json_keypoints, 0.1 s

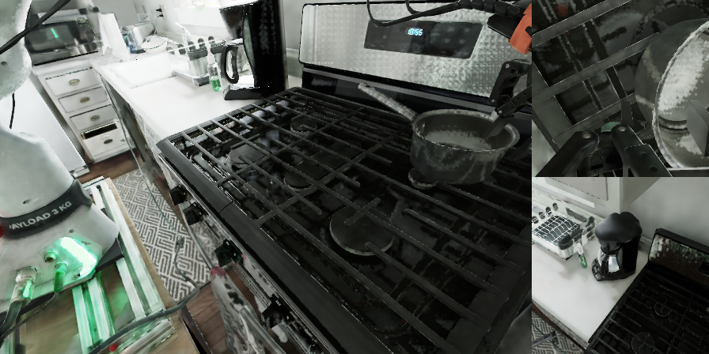R 590 -442 129, 8 25 -96, 39 88 26, 45. Camera 125 -504 361, 43 67 -61, 79 -61 -12
{"arm": {"points": [580.5, -472.0, 244.6, 576.9, -470.3, 120.3, 602.5, -412.8, 137.4]}}

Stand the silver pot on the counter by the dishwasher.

{"arm": {"points": [583.7, -462.6, 213.0, 583.1, -462.9, 88.7, 606.3, -404.8, 105.3]}}
